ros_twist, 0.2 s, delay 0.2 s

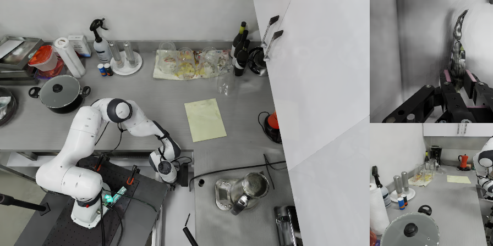R 242 -320 -167, 3 -10 -99, -94 -35 1, 22. Camera -43 -504 1328, 42 16 -89, 35 -93 0

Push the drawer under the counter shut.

twist: {linear: {x: 0.000, y: 0.000, z: 0.002}, angular: {x: 0.00, y: 0.00, z: -0.01}}
gripper: {position: 0.034}
